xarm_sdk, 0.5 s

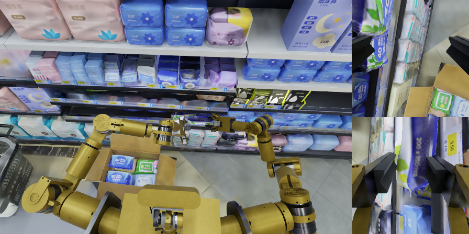R 578 -181 634, 52 49 -70, 81 0 59, 36. L 507 -55 626, 41 -27 -87, -91 -16 -38, 91. Camera -130 -27 1728, 56 4 -83, 6 -100 0
right.set_servo_cartesian([577.5, -180.8, 634.2, 139.9, -23.2, 108.3])
right.set_gripper_position(334)
left.set_servo_cartesian([507.2, -54.8, 625.7, -156.2, -18.2, -88.1])
left.set_gripper_position(850)

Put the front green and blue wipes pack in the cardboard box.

right.set_gripper_position(0)
left.set_servo_cartesian([554.6, -100.1, 671.8, -142.3, -14.5, -100.8])
